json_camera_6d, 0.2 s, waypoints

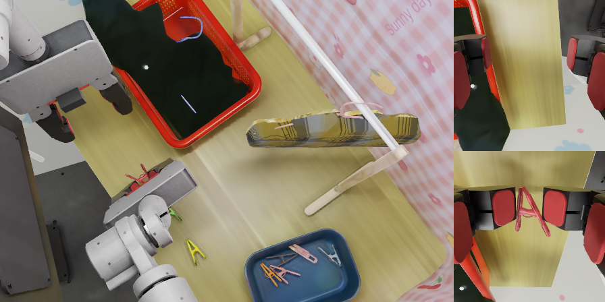R -188 71 1129, -20 -8 98, -81 57 -12, 11. L -273 -69 997, 4 28 96, -91 40 -8, 106. Camera 1187, 0 -20 -98
{"right": {"position": [-0.188, 0.071, 1.129], "rotation": [0.545, 0.819, 0.178, -0.814, 0.568, -0.119], "gripper": 0.011}, "left": {"position": [-0.273, -0.069, 0.997], "rotation": [0.411, 0.871, -0.270, -0.911, 0.405, -0.079], "gripper": 0.106}}

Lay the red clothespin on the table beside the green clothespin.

{"right": {"position": [-0.189, 0.074, 1.142], "rotation": [0.541, 0.821, 0.181, -0.817, 0.564, -0.119], "gripper": 0.003}, "left": {"position": [-0.273, -0.069, 0.997], "rotation": [0.411, 0.871, -0.270, -0.911, 0.405, -0.079], "gripper": 0.106}}
